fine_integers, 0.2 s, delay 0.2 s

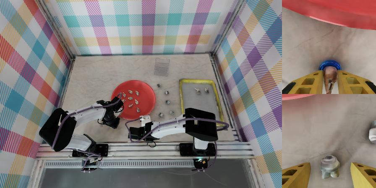R 109 -14 19, 41 5 -91, 12 -99 0, 50. L 153 189 21, 0 0 -100, -42 -91 0, 17. Camera -168 -3 946, 50 2 -86, -1 -100 -2
10874,-1398,1895,-30400,-1868,-6599,5005,15327,18854,2064,30654,-6807,-23,1696

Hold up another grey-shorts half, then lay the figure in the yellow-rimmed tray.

10817,-1535,1546,-30308,-1859,-6764,5068,15249,18913,1856,30697,-6816,-175,0
